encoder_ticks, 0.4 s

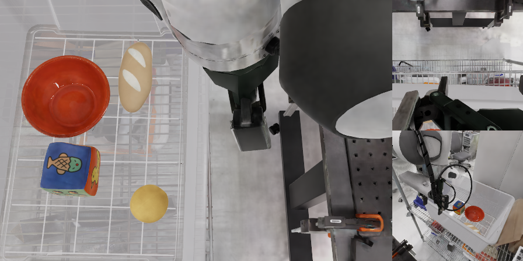R joints 1 4 1 -118 1 109 -1, 499 26 315, -23 1 -97, -5 100 3, 88. Camera 563 209 796, 0 -29 -96, -100 -2 0
2061,2095,2064,708,2058,3289,2041,88

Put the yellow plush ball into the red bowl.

2048,2263,2062,930,2077,3199,2012,88
